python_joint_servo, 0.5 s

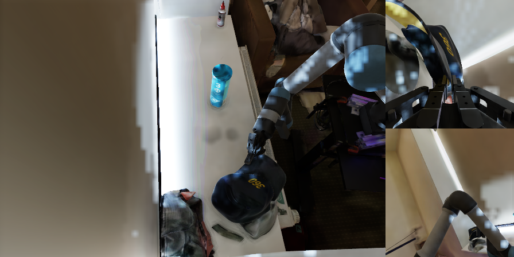R joints -189 -36 109 -224 -17 -89, 621 278 148, 40 90 -14, 49 -8 87, 7. Camera 800 591 975, 3 -45 -89, -100 -8 0
arm.servo_j([-3.296, -0.636, 1.904, -3.911, -0.300, -1.546])
arm.gripper.move(0.007)

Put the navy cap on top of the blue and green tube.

arm.servo_j([-3.296, -0.704, 1.923, -3.868, -0.299, -1.546])
arm.gripper.move(0.000)
